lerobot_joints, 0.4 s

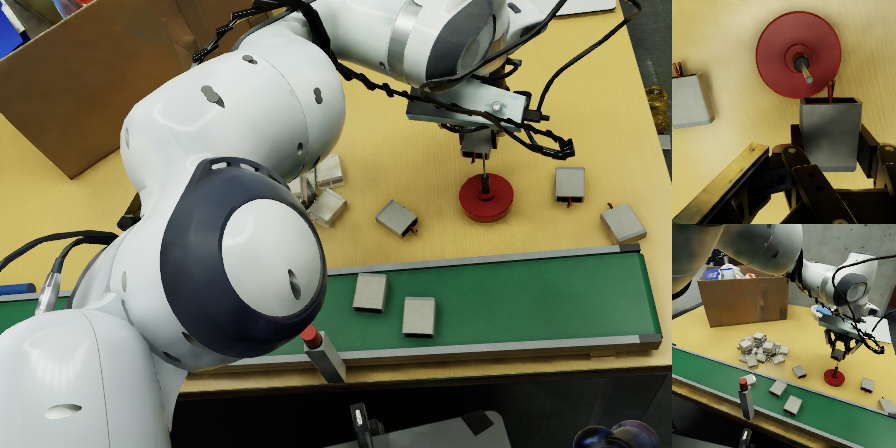R joints 1 71 -40 -61 43 119 -18, 709 -292 85, 0 0 -100, 36 93 0, 41. Camera 109 -225 871, 53 16 -84, -6 -97 -22
{"j1.pos": 0.5, "j2.pos": 70.9, "j3.pos": -39.8, "j4.pos": -61.1, "j5.pos": 43.4, "j6.pos": 118.9, "j7.pos": -18.1, "grip.pos": 46}

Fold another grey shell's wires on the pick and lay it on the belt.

{"j1.pos": 1.6, "j2.pos": 68.9, "j3.pos": -39.9, "j4.pos": -66.5, "j5.pos": 44.1, "j6.pos": 121.2, "j7.pos": -19.1, "grip.pos": 1}
